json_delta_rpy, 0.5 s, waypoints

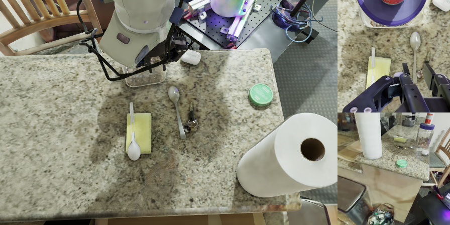R 579 149 215, -10 -6 -99, -77 64 4, 26. Camera 792 382 733, -26 -25 -93, -67 74 0

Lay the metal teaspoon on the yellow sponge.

{"arm": {"position": {"x": -19.2, "y": 54.3, "z": -154.8}, "rotation": {"roll": -5.1, "pitch": 1.0, "yaw": 2.7}, "grip": 0.31}}
